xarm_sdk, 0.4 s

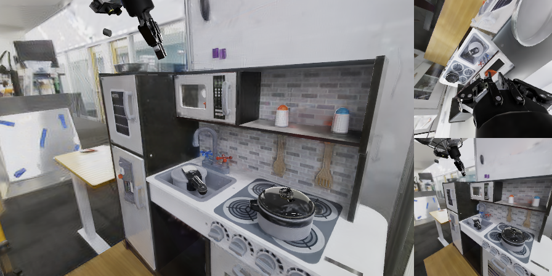R 635 57 488, 39 -11 -92, 76 60 25, 26. Camera 196 -467 405, 75 60 -27, 62 -78 -2
arm.set_servo_cartesian([634.8, 57.3, 488.0, 164.6, 18.3, 123.0])
arm.set_gripper_position(248)

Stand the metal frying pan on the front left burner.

arm.set_servo_cartesian([583.3, 140.8, 518.9, 160.8, 10.2, 94.0])
arm.set_gripper_position(254)
